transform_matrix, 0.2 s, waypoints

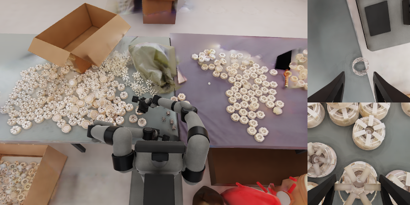R 477 151 56, 7 57 -82, 99 -13 0, 59. L 226 26 46, -3 -9 -100, -97 26 0, 39. Camera -188 19 1233, 52 1 -85, 3 -100 0
right matrix: 0.112 0.991 0.073 0.477 0.810 -0.134 0.571 0.151 0.576 -0.005 -0.817 0.056; gripper: 0.059
left matrix: -0.255 -0.967 -0.029 0.226 -0.962 0.256 -0.091 0.026 0.095 0.005 -0.995 0.046; gripper: 0.039

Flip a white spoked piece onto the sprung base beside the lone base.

right matrix: 0.112 0.991 0.074 0.477 0.809 -0.134 0.572 0.151 0.577 -0.004 -0.817 0.056; gripper: 0.054
left matrix: -0.255 -0.966 -0.029 0.226 -0.962 0.257 -0.091 0.026 0.095 0.004 -0.995 0.046
